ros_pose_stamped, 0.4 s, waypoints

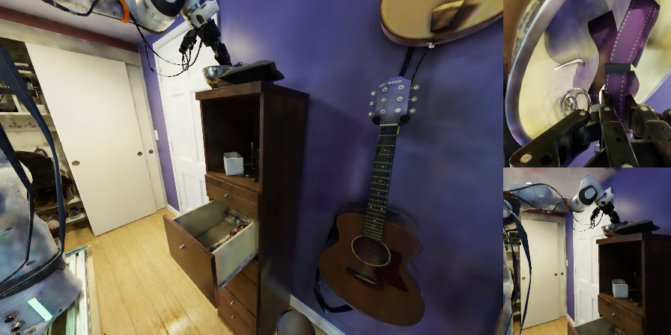R 657 -18 683, 70 -1 -71, 59 56 58, 14. Camera 163 -601 489, 69 66 -30, 69 -73 0
pose: {position: {x: 0.6566, y: -0.0177, z: 0.6826}, orientation: {x: 0.434, y: 0.818, z: 0.173, w: 0.337}}
gripper: {position: 0.0138}

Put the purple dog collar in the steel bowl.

pose: {position: {x: 0.6542, y: -0.0138, z: 0.6797}, orientation: {x: 0.423, y: 0.822, z: 0.182, w: 0.334}}
gripper: {position: 0.0002}
